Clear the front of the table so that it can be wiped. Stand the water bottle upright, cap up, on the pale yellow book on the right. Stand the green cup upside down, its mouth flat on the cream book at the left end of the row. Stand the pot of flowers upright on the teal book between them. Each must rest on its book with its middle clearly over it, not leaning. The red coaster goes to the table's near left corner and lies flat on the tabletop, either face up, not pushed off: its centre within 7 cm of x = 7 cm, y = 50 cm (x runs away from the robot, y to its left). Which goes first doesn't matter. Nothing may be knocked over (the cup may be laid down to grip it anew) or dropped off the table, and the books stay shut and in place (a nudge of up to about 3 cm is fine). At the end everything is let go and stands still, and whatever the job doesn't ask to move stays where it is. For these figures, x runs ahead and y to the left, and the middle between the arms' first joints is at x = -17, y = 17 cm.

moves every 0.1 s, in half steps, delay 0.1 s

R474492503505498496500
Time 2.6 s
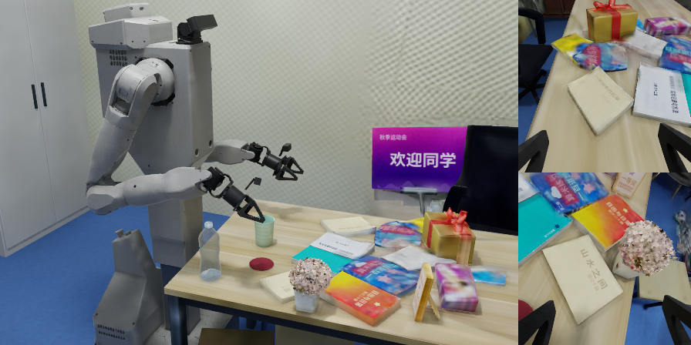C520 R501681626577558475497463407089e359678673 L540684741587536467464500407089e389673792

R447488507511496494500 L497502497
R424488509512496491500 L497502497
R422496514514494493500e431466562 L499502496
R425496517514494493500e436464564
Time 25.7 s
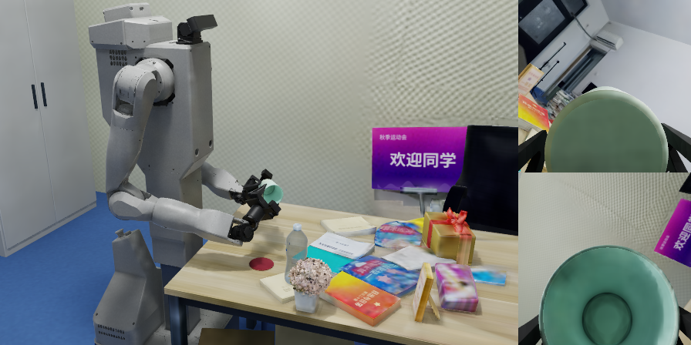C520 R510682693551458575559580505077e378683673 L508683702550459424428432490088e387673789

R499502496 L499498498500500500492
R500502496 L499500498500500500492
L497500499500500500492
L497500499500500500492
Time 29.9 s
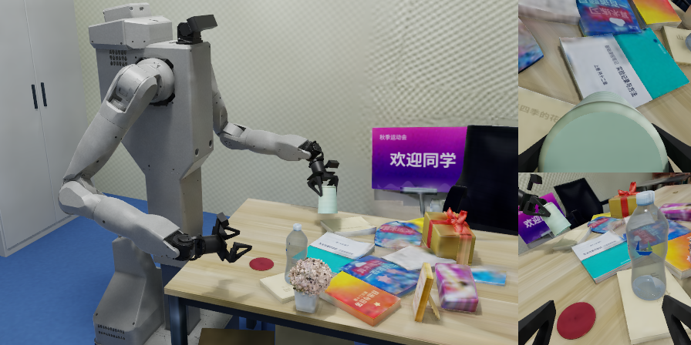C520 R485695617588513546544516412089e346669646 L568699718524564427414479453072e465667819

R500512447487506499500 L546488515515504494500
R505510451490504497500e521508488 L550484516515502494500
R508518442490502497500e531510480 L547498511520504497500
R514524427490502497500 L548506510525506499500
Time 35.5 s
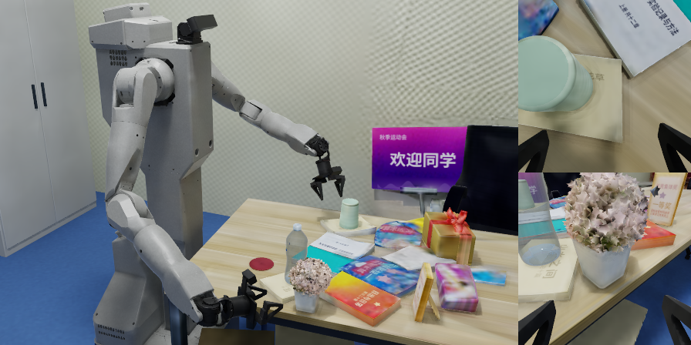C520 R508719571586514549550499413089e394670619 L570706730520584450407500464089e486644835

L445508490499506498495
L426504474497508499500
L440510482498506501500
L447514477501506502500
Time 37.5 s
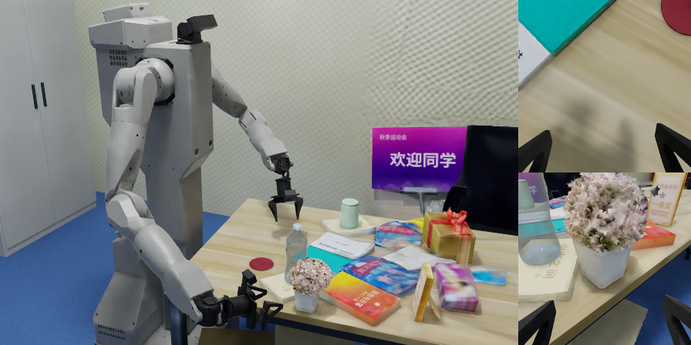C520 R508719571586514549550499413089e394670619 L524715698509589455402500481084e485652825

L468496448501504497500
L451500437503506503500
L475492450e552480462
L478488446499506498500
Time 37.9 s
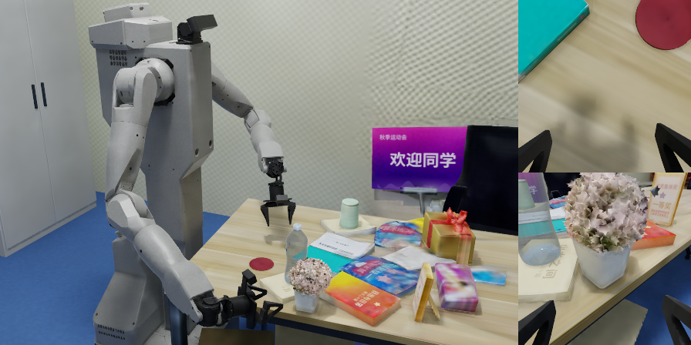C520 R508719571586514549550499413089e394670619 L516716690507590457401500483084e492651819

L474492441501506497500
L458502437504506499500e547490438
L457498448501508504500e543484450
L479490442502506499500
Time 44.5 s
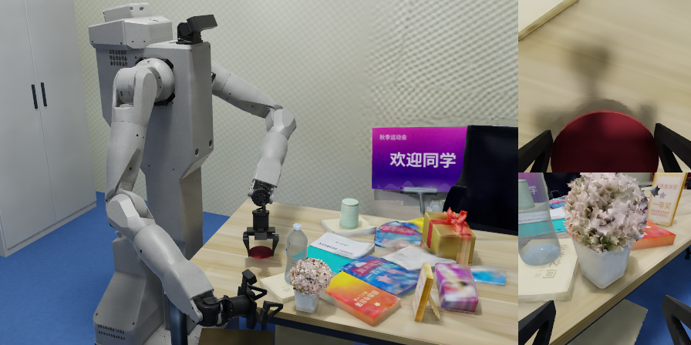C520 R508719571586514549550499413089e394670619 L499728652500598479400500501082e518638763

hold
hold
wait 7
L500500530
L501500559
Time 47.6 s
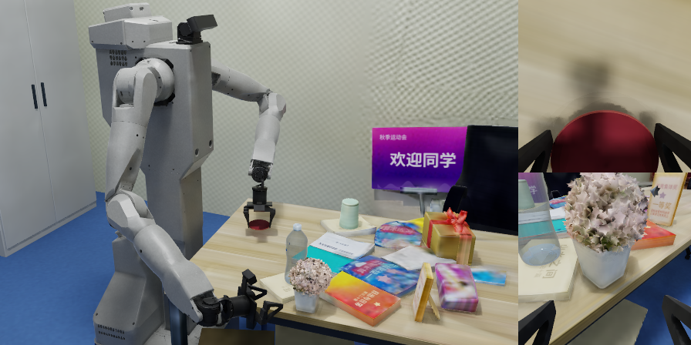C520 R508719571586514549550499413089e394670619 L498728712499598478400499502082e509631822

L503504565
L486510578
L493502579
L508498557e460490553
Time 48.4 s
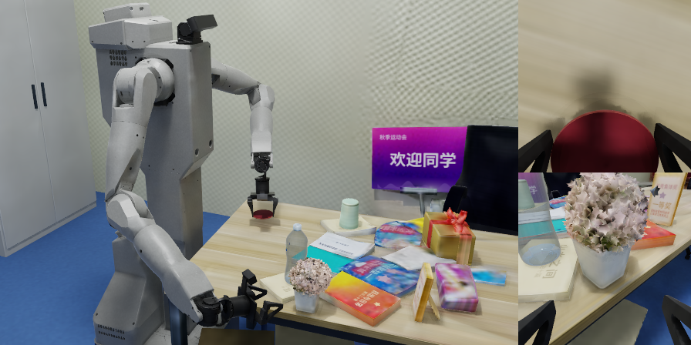C520 R508719571586514549550499413089e394670619 L500727735501597477400501501082e496624843

L502500559
L508494557e459474545
L504494573e451468552
L498504569e456476544
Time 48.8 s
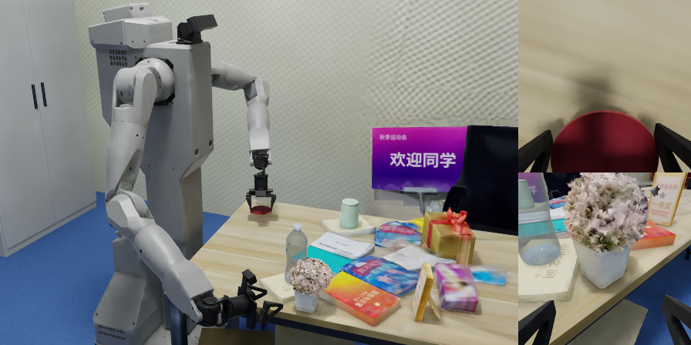C520 R508719571586514549550499413089e394670619 L501727745501597477400502502082e490619851

L484514578504496505500
L488510572
L498504571
L505514573
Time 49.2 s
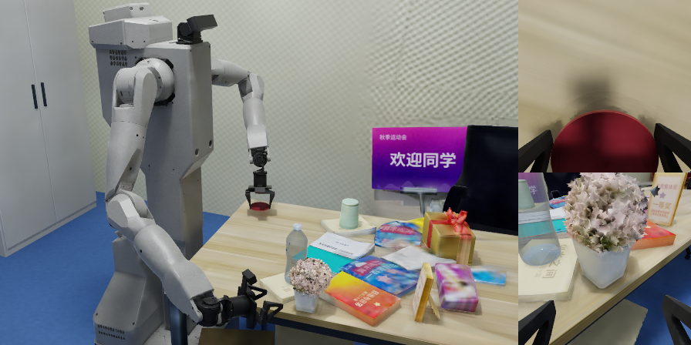C520 R508719571586514549550499413089e394670619 L499729759500598478400500501082e483614858

L503524561
L497536539e481508507
L494538519e485520501
L493532509
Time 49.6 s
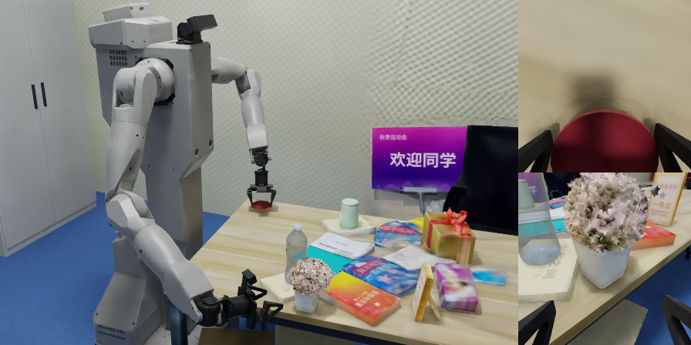C520 R508719571586514549550499413089e394670619 L501733769502598479400502500082e480610861

L484526502
L489518500
L498512494
L500508496500500500514
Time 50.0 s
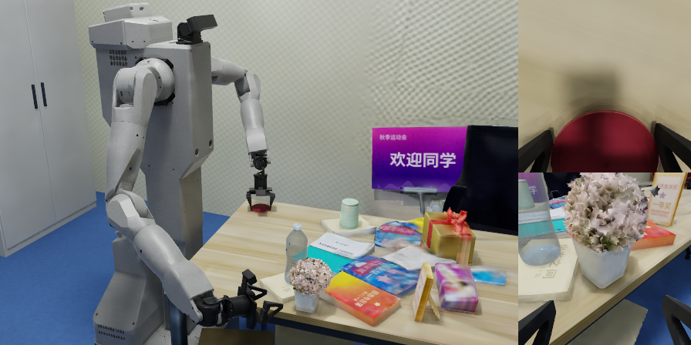C520 R508719571586514549550499413089e394670619 L499737770501598479400501500082e479613861

L499504498501500502508
L497502497501502502506
hold
hold
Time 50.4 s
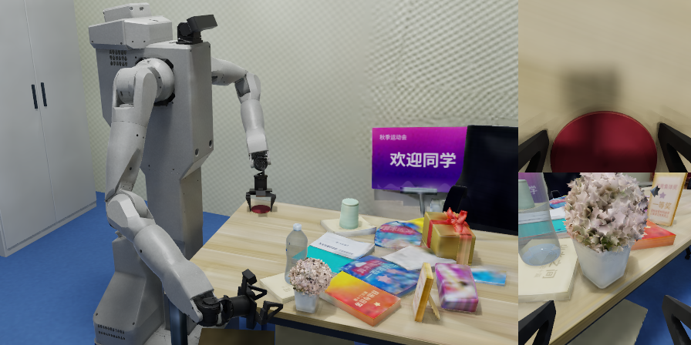C520 R508719571586514549550499413089e394670619 L499738770500598479400500500089e479613861

hold
L500476487
L500452477498500501500
L502418476493500498500
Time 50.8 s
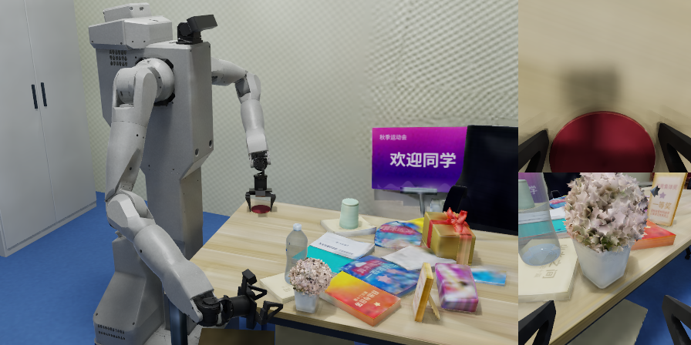C520 R508719571586514549550499413089e394670619 L499736769500598480400500501089e479612861

L507396489490498497500
L507388508493498498500
L507388512494498500500
L507430506
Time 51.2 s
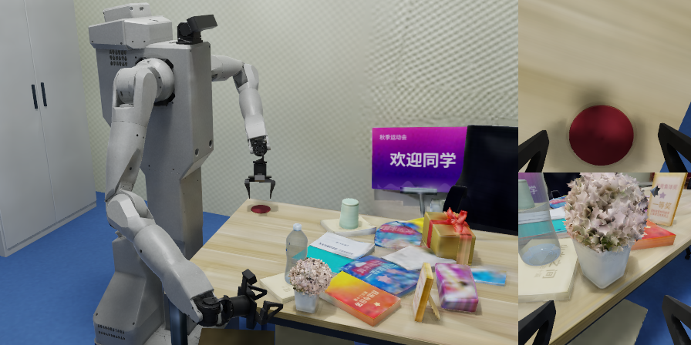C520 R508719571586514549550499413089e394670619 L498717765500596474400500501089e476603865

L504474505
hold
L496502500
hold
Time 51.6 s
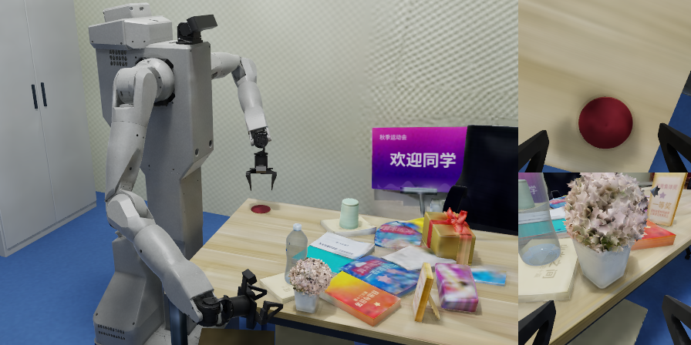C520 R508719571586514549550499413089e394670619 L500710766501596472400501500089e474598868

hold
R499500515500514500500
R498500529500528500500
R486506554503530501500
R477520564503528503500
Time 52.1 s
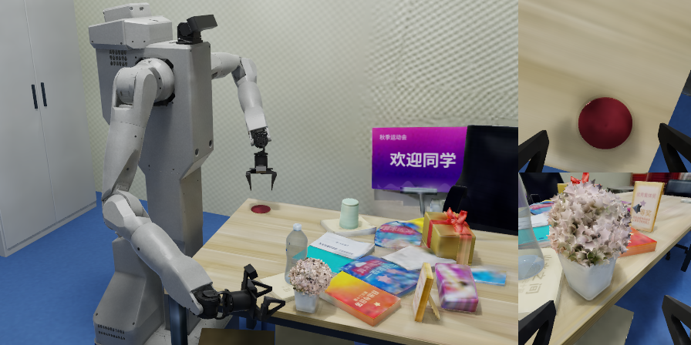C520 R510716571592513536537496407089e388672624 L500710766501596472400501500089e474598868

R480520561503530503500
R486510554503530501500
R492502535502518499500
R492500531502514499500
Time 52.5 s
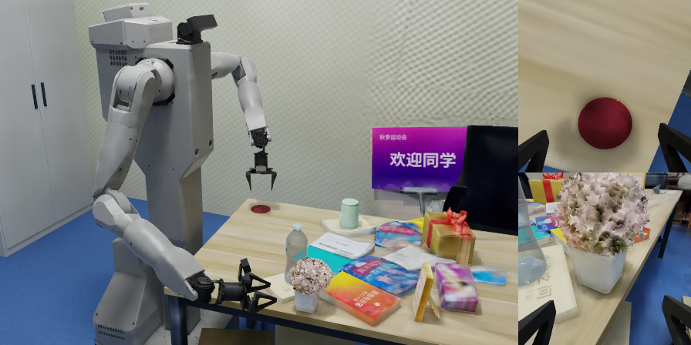C520 R507720582598514517518499402089e376677639 L500710766501596472400501500089e474598868

R496498523500518500500
R493494526500520500500
R490508525503510501500
R491510522503508501500
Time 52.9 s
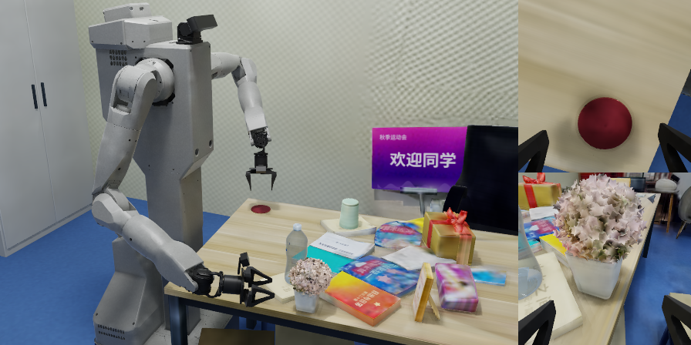C520 R507718585599513505505498400089e373679647 L500710766501596472400501500089e474598868

R495502515500510500500
R495498515500512500500
R496500523503512501500
R493506522503512501500
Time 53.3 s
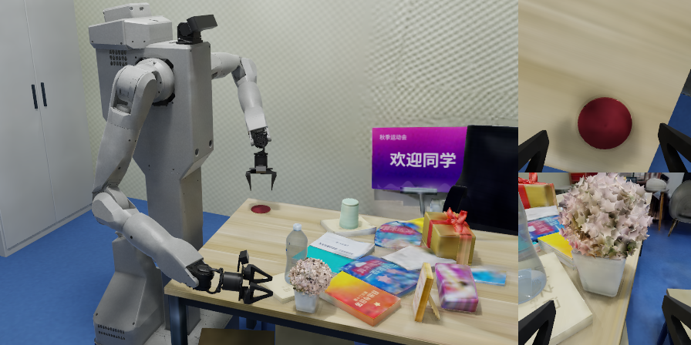C520 R507718588599513498498499400089e371680653 L500710766501596472400501500089e474598868

R494504517502508499500
R495502508
R496500501
hold
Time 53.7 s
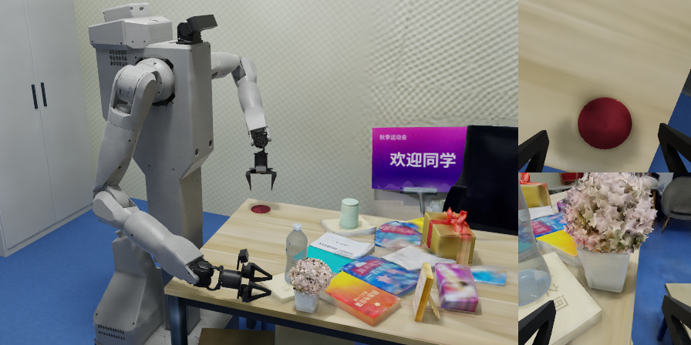C520 R507719591599513493493500400089e370680658 L500710766501596472400501500089e474598868

hold
hold
hold
hold
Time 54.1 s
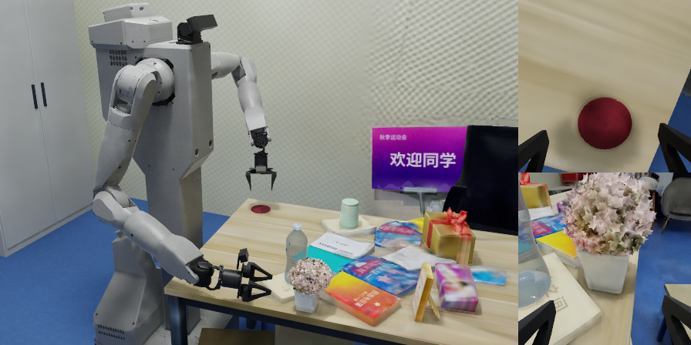C520 R506719590599513493493500400089e371680658 L500710766501596472400501500089e474598868

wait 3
R526512501499502503500
R551524500499504503500
R572524499502504499500
R585516500501504497500
R581508496
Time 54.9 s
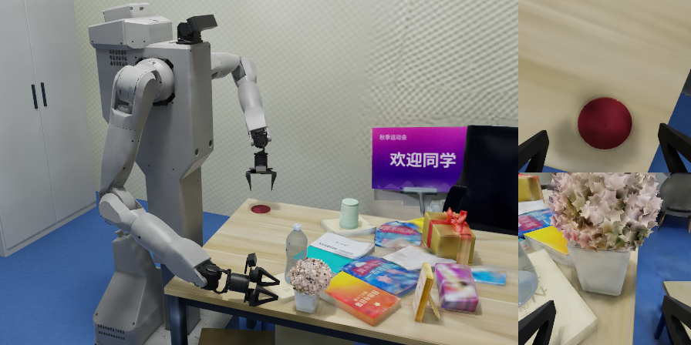C520 R514724589598515490490499400089e378681657 L500710766501596472400501500089e474598868

R574504494
R564500494
R556500494
R546500498
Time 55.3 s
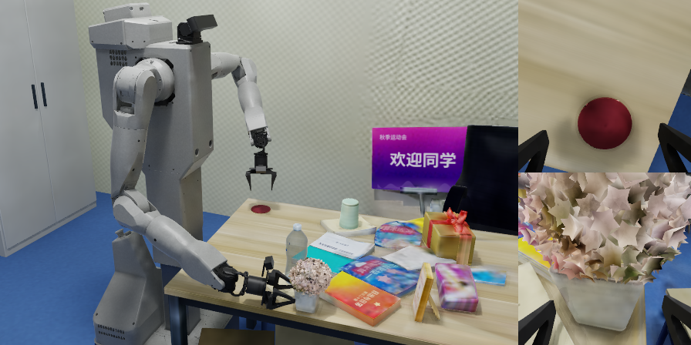C520 R527725588598515489489499401089e389682654 L500710766501596472400501500089e474598868

R542498499
R526498501501500497494
R514498503501500497494
R505500502502500499488
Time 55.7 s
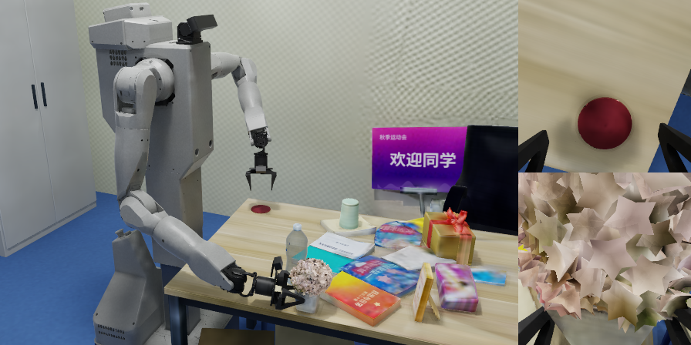C520 R533725587598514489489499401085e395682653 L500710766501596472400501500089e474598868

R503502503500500500488
R503502503500500500488
R503502501500500500488
R501502502500500500494
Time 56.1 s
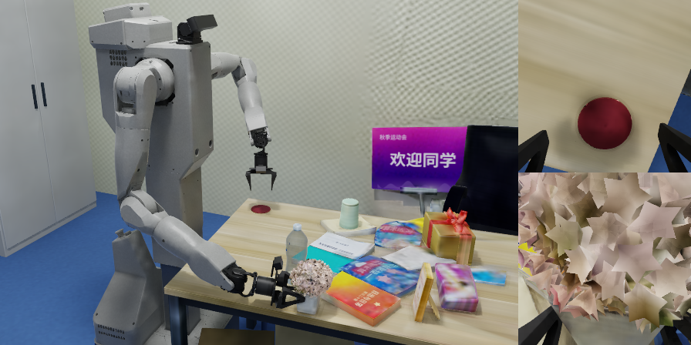C520 R533725587598514489489499401075e395682653 L500710766501596472400501500089e474598868

R501502502500500500494
R503474501500500500494
R501446502500500500504
R501408502
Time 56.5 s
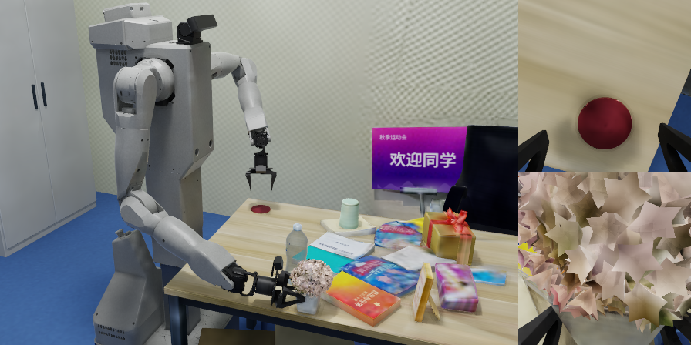C520 R533724588598515489489500401075e395682653 L500710766501596472400501500089e474598868

R502382499
R500420496
R500458494
R500486496
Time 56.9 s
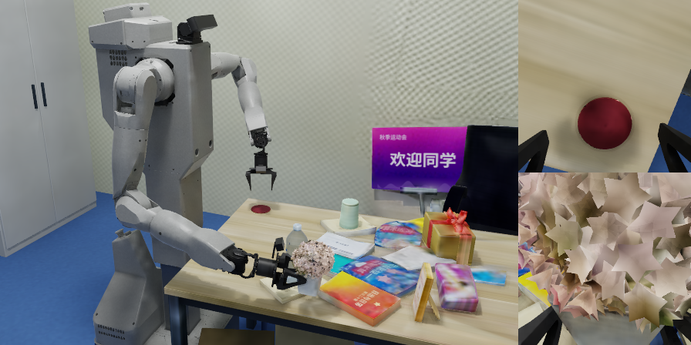C520 R533709589598515490490499401075e391682654 L500710766501596472400501500089e474598868

R499492498
R499490498
R502488499
R502490499
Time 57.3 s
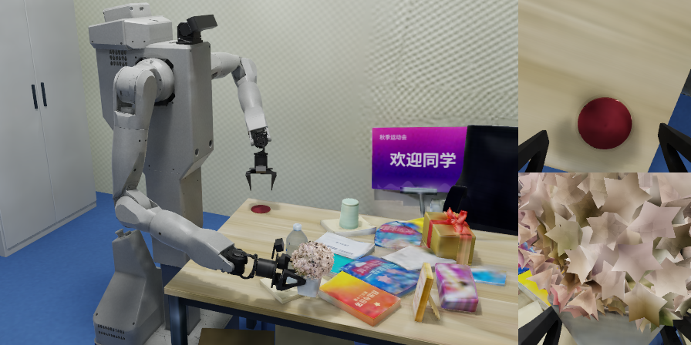C520 R533710589598515490489499401075e390682654 L500710766501596472400501500089e474598868

R501490497
R499494498
R499496498
hold
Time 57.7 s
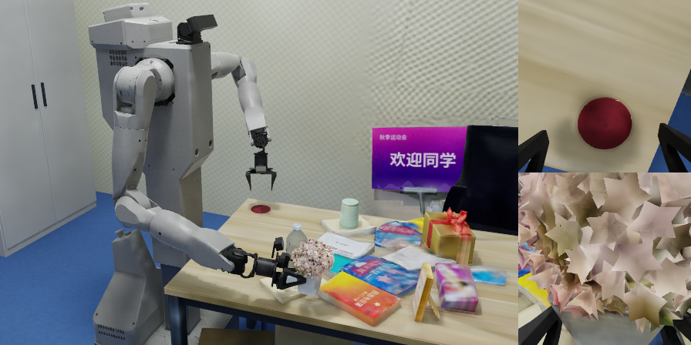C520 R533709589598514490490499401075e390682654 L500710766501596472400501500089e474598868

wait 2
R498470501
R496440501
R494402500
R493384498
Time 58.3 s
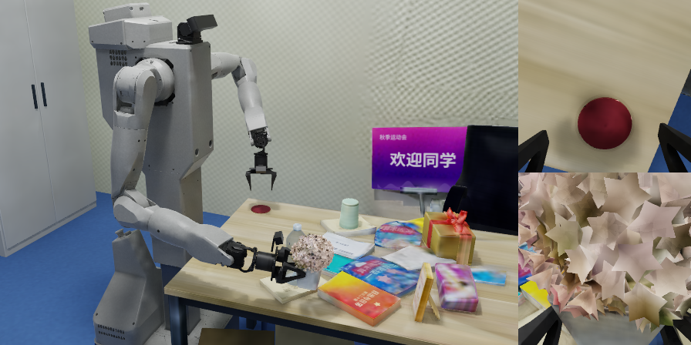C520 R533702589598515490490500401075e389682654 L500710766501596472400501500089e474598868

R492378507
R495380517
R503390542500498500500
R509398559500496500500
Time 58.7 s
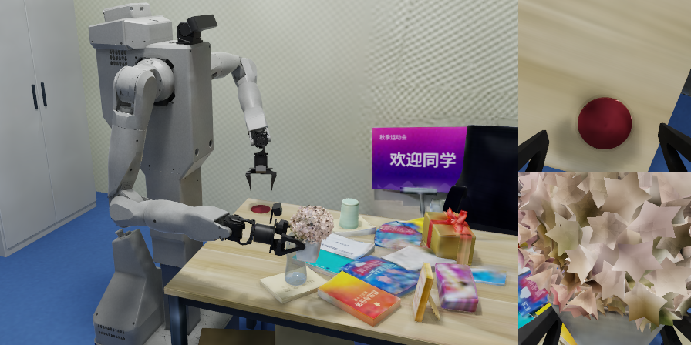C520 R531678591598515489489499401075e386682654 L500710766501596472400501500089e474598868

R512428566
R517456570500496500500
R517474570
R511484543e510504528
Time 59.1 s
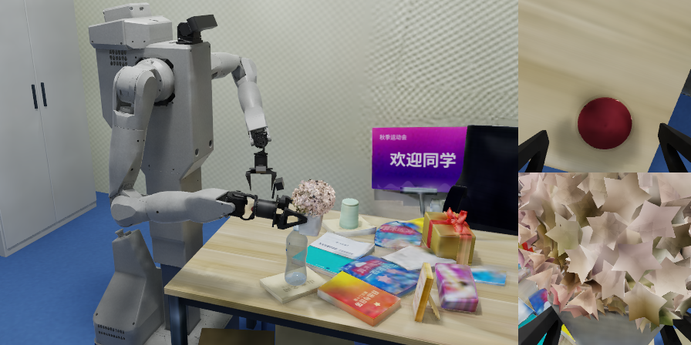C520 R534664603599514492492499400075e386682656 L500710766501596472400501500089e474598868

R513488546502498499500
R516496556
R520494572500496500500
R515496558
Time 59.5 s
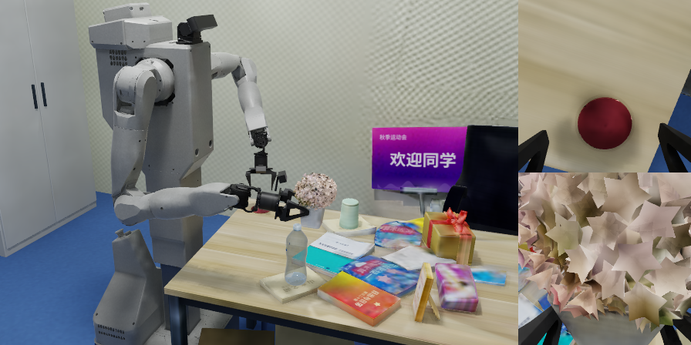C520 R537662612599514492492499400075e388683661 L500710766501596472400501500089e474598868

R514502548
R517504551499500503500
R520502572
R516502560
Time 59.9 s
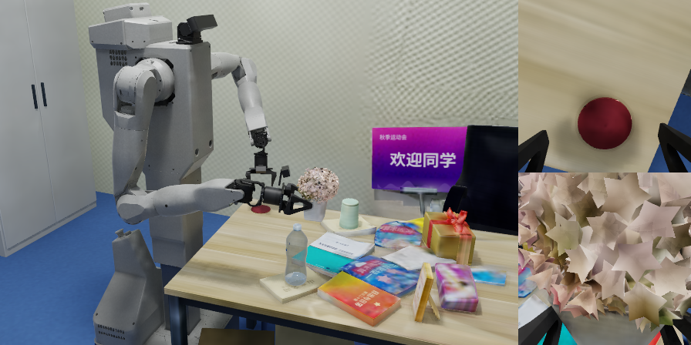C520 R540662624599514494494499400075e389683666 L500710766501596472400501500089e474598868

R514506550502498499500
R517514551
R522518566500498500500
R518516560
